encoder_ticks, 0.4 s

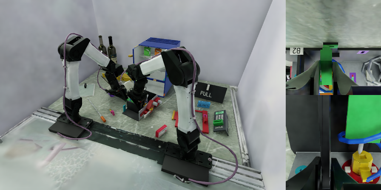R joints 57 106 73 -43 -5 -19, 191 -4 59, 7 25 -96, 97 -24 0, 8. L joints -16 104 56 -41 25 -92, 260 122 35, -10 -44 -90, 97 -23 1, 12. Camera -447 -266 627, 77 29 -58, 35 -94 0
2697,3249,2878,1558,1993,1831,8,1861,3232,2687,1584,2337,999,12

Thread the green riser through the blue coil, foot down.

2700,3254,2876,1563,1992,1823,0,1854,3247,2706,1576,2336,990,0
